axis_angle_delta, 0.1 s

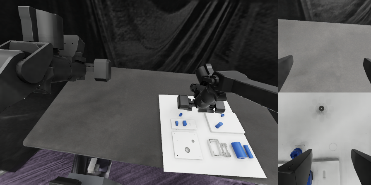R 367 -189 64, 17 1 -99, -2 -100 -1, 47. L 352 241 290, 79 -2 -62, -1 -100 2, 86. Camera 43 40 553, 64 7 -77, 10 -99 0

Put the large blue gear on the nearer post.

right position: 5.4 -6.1 0.1; rotation: -0.10 -0.08 -0.99 4.5; gripper: 4.7
left position: 0.0 0.0 0.0; rotation: 0.61 -0.75 -0.27 0.1
